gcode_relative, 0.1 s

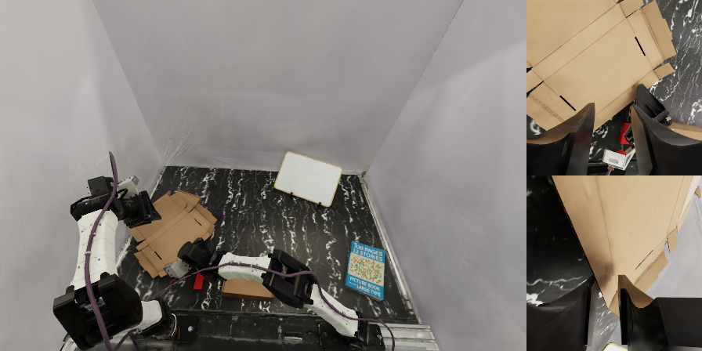R 281 261 49, 55 56 -61, 42 45 79, 23. L 294 393 216, 61 -13 -78, 26 -90 35, 36. Camera -104 6 887, 68 0 -73, 3 -100 3

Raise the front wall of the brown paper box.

T1 G91 G1 X-0.2 Y-0.5 Z-0.8 A0.0 B0.0 C0.0 S22.4
T2 G91 G1 X0.0 Y0.0 Z0.0 A0.0 B0.0 C0.0 S35.6
